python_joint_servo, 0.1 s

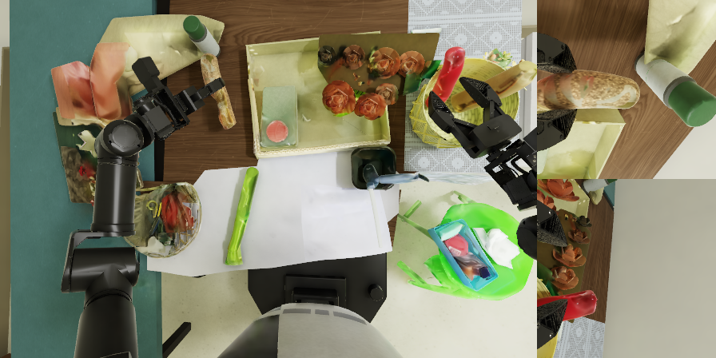R joints 11 -52 11 -101 -53 1 12, 512 -282 228, 84 45 -30, 42 -89 -17, 68. L joints -29 33 -17 -66 81 50 16, 582 272 100, 55 -33 -77, 20 -84 50, 39. Camera 303 -6 934, 2 15 -99, 0 -99 -15
right.servo_j([0.184, -0.903, 0.200, -1.771, -0.923, 0.021, 0.209])
right.gripper.move(0.068)
left.servo_j([-0.508, 0.585, -0.291, -1.144, 1.422, 0.879, 0.273])
left.gripper.move(0.039)

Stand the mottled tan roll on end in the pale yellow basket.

right.servo_j([0.209, -0.896, 0.192, -1.814, -0.943, 0.025, 0.181])
left.servo_j([-0.463, 0.578, -0.241, -1.176, 1.469, 0.858, 0.278])
left.gripper.move(0.032)
